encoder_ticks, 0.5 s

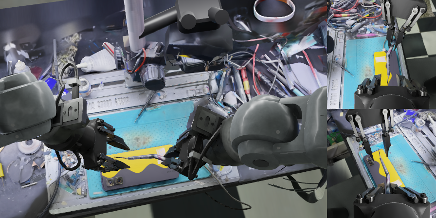R joints 59 43 -112 126 98 -27 5, 376 -50 88, 20 43 -88, 90 -43 -1, 14. L joints -49 -52 101 -106 -62 21 33, 394 27 89, -6 -50 -87, -99 11 1, 38. Camera 111 -2 955, 40 -6 -92, -16 -99 0
2724,2539,772,3477,3164,1741,2106,14,1495,1457,3196,845,1340,2289,2421,38

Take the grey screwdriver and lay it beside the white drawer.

2727,2626,776,3461,3236,1781,2137,0,1481,1446,3217,847,1327,2276,2414,38
